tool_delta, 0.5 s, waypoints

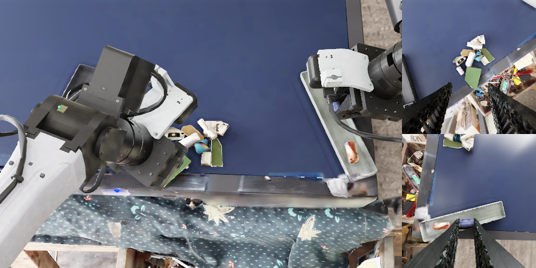R 166 770 484, -47 88 10, -3 -13 99, 25. L -96 766 415, 28 89 37, 77 3 -64, 66. Camera 940, -4 87 50, 100 5 0

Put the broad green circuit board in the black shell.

R484494519501500500496 L493503525497493503485
